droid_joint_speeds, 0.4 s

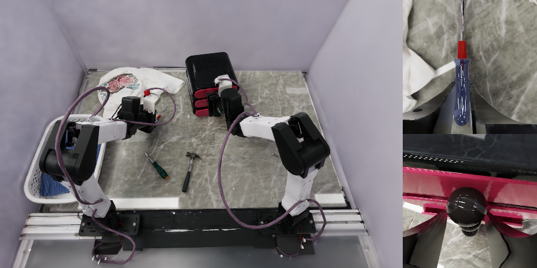R joints 28 111 61 26 10 3, 469 -74 102, 87 29 -40, 32 -95 0, 54. L joints -11 103 50 9 12 11, 407 196 38, 64 -35 -68, -46 -89 2, 19. Camera -123 9 860, 50 -2 -86, -2 -100 2

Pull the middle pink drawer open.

[-0.01, 0.02, 0.03, -0.01, -0.02, 0.00, 0.42, -0.01, -0.05, 0.05, -0.09, -0.01, 0.01, 1.00]
